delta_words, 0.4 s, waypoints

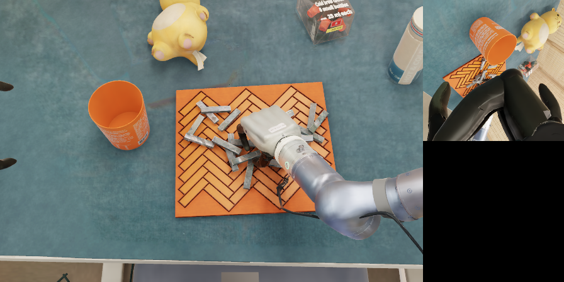R 24 835 377, -49 84 -25, -47 -1 88, 21, tips -30 98 105, -51 120 129, -52 80 88, -62 79 67, -76 79 55. L -356 625 343, 61 67 42, 8 -58 81, 103, tips 26 68 135, 37 158 130, 41 76 89, 54 80 72, 68 78 57. Camera 862, -6 90 44, 100 6 0

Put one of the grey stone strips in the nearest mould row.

R down 7 near 1 tipaway 0 close 3t500500500i500500500
